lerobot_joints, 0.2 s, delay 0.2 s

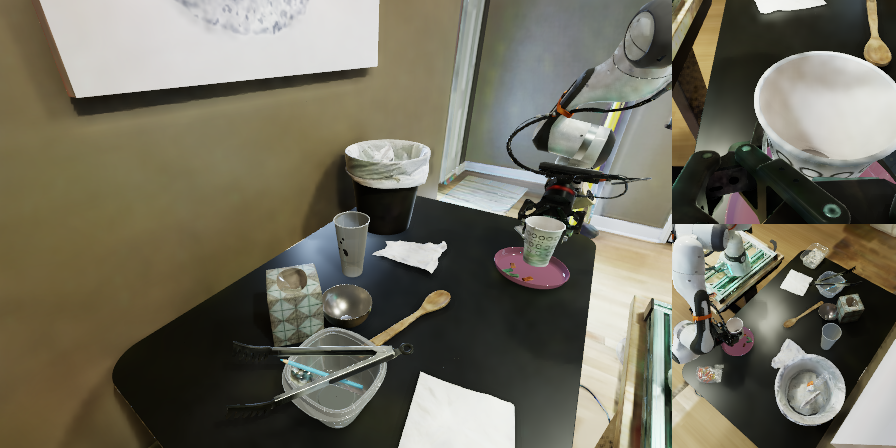R joints -51 48 -11 -94 31 84 13, 318 -313 127, -1 87 -49, 100 1 -1, 81. Camera 224 581 567, 60 -65 -47, -75 -66 -3
{"j1.pos": -50.9, "j2.pos": 48.4, "j3.pos": -10.5, "j4.pos": -94.5, "j5.pos": 31.2, "j6.pos": 83.7, "j7.pos": 13.0, "grip.pos": 91}

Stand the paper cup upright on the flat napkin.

{"j1.pos": -47.2, "j2.pos": 37.0, "j3.pos": -10.0, "j4.pos": -112.3, "j5.pos": 32.8, "j6.pos": 91.1, "j7.pos": 12.3, "grip.pos": 92}
